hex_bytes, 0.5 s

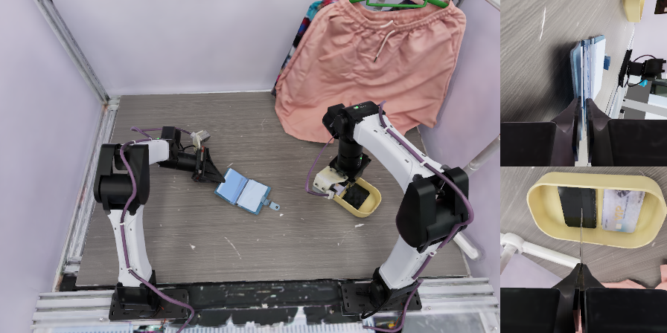R 281 766 410, 16 98 -13, -69 21 69, 0. L -105 870 452, 93 38 2, 38 -92 -14, 5. Camera 904, -1 87 49, 100 1 0

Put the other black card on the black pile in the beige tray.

7A778884A88B7F9815FFF800800800800800800FFF
